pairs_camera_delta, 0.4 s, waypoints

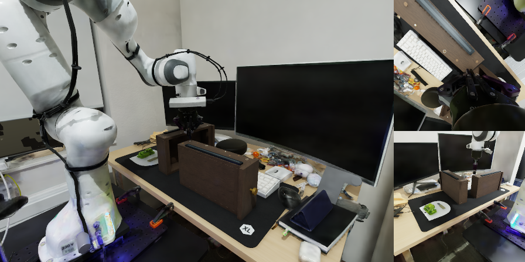R -33 22 857, 4 95 30, -100 3 3, 6. Camera 488, -3 -96 -29

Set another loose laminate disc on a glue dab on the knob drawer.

position x=+2 y=+8 z=+4 rotation rx=-0.4 ry=-0.1 rz=+0.2 grip=-6
